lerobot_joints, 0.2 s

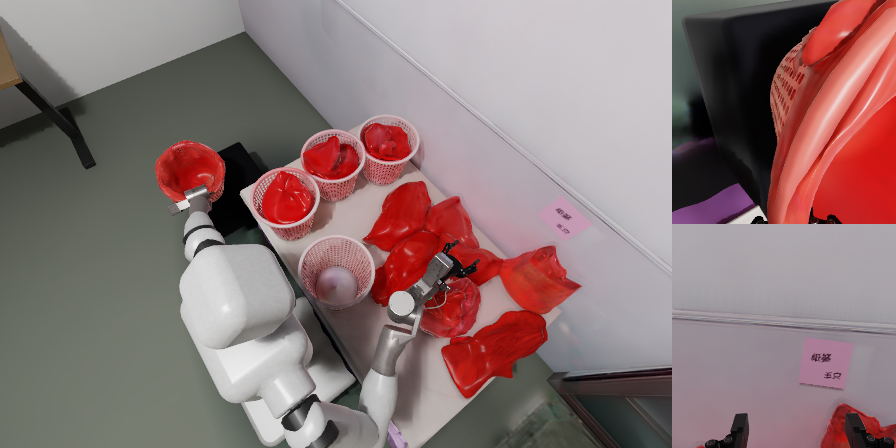R joints 19 24 -31 -110 25 26 -33, 590 -144 686, 100 5 -2, 5 -100 6, 69. L joints 10 31 -61 -43 -118 -8 34, 50 810 237, 6 56 -82, 10 82 57, 6. Camera 77 -215 1576, 26 37 -89, 81 -58 0
{"right_j1.pos": 19.0, "right_j2.pos": 23.5, "right_j3.pos": -30.6, "right_j4.pos": -109.8, "right_j5.pos": 24.9, "right_j6.pos": 26.1, "right_j7.pos": -33.4, "right_grip.pos": 99, "left_j1.pos": 10.0, "left_j2.pos": 31.1, "left_j3.pos": -61.3, "left_j4.pos": -42.7, "left_j5.pos": -118.0, "left_j6.pos": -8.4, "left_j7.pos": 34.0, "left_grip.pos": 9}

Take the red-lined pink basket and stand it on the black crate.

{"right_j1.pos": 19.0, "right_j2.pos": 23.5, "right_j3.pos": -30.6, "right_j4.pos": -109.8, "right_j5.pos": 24.9, "right_j6.pos": 26.1, "right_j7.pos": -33.4, "right_grip.pos": 100, "left_j1.pos": 8.7, "left_j2.pos": 31.9, "left_j3.pos": -60.4, "left_j4.pos": -39.2, "left_j5.pos": -117.6, "left_j6.pos": -8.0, "left_j7.pos": 31.4, "left_grip.pos": 0}
